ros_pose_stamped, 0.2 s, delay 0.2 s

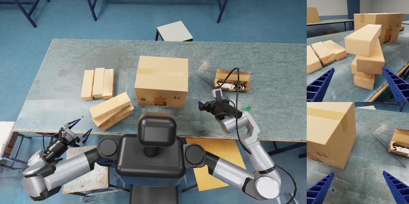R 338 -323 263, 77 20 -61, 25 -97 -1, 103. L 195 425 159, 81 -58 -9, -58 -82 0, 103. Camera -138 -25 1143, 46 3 -89, 4 -100 -1
right_pose: {position: {x: 0.3382, y: -0.3227, z: 0.2634}, orientation: {x: -0.891, y: -0.111, z: -0.437, w: 0.059}}
right_gripper: {position: 0.1034}
left_pose: {position: {x: 0.1946, y: 0.4246, z: 0.1592}, orientation: {x: 0.704, y: -0.224, z: 0.642, w: 0.205}}
left_gripper: {position: 0.1034}

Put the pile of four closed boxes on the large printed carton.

left_pose: {position: {x: 0.1973, y: 0.4199, z: 0.1056}, orientation: {x: 0.698, y: -0.260, z: 0.625, w: 0.234}}
